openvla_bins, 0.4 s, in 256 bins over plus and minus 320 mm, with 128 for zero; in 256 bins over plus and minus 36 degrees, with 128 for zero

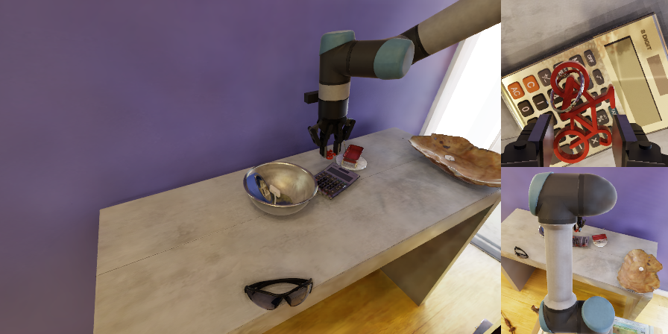R 233 -51 712, 12 85 52, 96 -23 15, 31. Camera 477, -1 -83 -56

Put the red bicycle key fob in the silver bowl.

92 154 100 121 79 86 63
